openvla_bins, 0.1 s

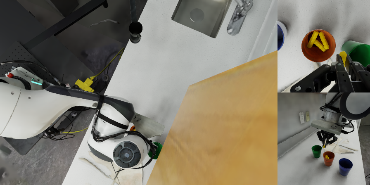R 23 208 815, 16 14 98, 89 40 -20, 11. Camera 966, 0 -7 -100

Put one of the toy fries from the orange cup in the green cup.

135 135 132 128 127 128 1
